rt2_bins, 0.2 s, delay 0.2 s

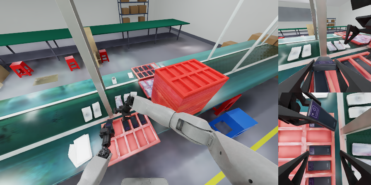R 570 206 146, -15 47 -87, 93 37 3, 87. L 498 312 133, 99 13 -8, 13 -99 -2, 55. Base. Camera 158 59 883, 69 0 -72, 0 -100 0

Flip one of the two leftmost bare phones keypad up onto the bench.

0 119 141 123 130 125 130 10 123 154 133 132 127 110 215 128 128 128
